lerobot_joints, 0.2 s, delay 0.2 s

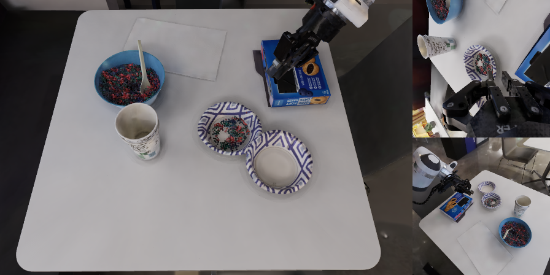R joints 44 42 -39 -113 -36 150 24, 646 -21 125, 24 -62 -75, -26 70 -66, 24. Camera 1069 -230 669, -45 5 -89, 12 99 0
{"j1.pos": 44.3, "j2.pos": 42.1, "j3.pos": -39.3, "j4.pos": -112.9, "j5.pos": -35.6, "j6.pos": 150.2, "j7.pos": 24.4, "grip.pos": 27}

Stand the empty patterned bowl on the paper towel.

{"j1.pos": 38.7, "j2.pos": 46.4, "j3.pos": -32.8, "j4.pos": -101.8, "j5.pos": -31.7, "j6.pos": 147.2, "j7.pos": 16.3, "grip.pos": 27}
